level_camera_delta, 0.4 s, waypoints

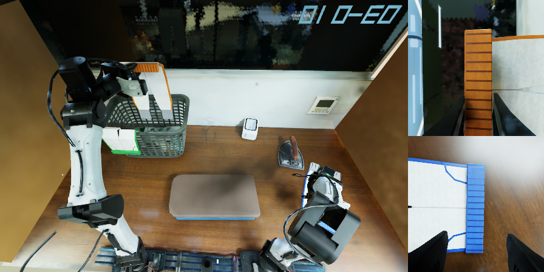R 468 784 223, 36 91 -22, -50 -1 -86, 61. L -236 294 547, 47 2 88, 0 100 -3, 27. Camera 862, -1 76 65, 100 2 0

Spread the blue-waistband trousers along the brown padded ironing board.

R506517498500500500499 L504551509499500500473
